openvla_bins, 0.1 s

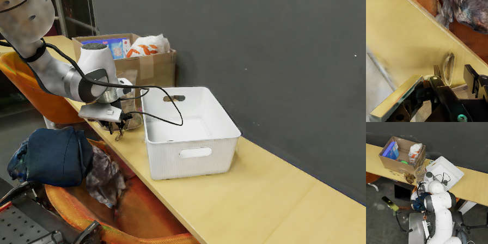R -254 37 869, -2 73 68, -99 -11 9, 38. Camera 549, 5 -84 -54

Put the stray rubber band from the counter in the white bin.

128 129 130 128 128 128 109
